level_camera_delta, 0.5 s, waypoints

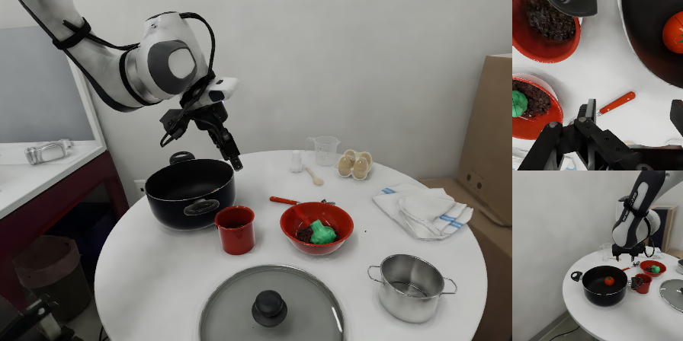R -81 291 639, 27 96 11, -41 1 91, 73. Camera 456, -4 44 90, 100 8 0

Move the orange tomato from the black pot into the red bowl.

R436509543501511496499
